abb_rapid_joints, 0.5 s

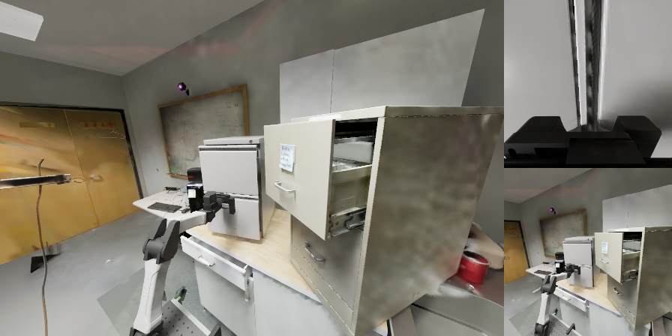R joints 15 115 95 19 2 90, 595 194 329, 98 22 0, 0 0 -100, 31. Camera -88 -501 730, 81 54 -23, 54 -84 -5
MoveAbsJ [14.5,114.5,95.5,19.0,1.7,90.1], vmax, fine, tool0;
g_MoveTo 30.6;

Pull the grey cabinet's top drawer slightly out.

MoveAbsJ [14.5,114.5,99.3,12.7,0.7,89.9], vmax, fine, tool0;
g_MoveTo 20.4;
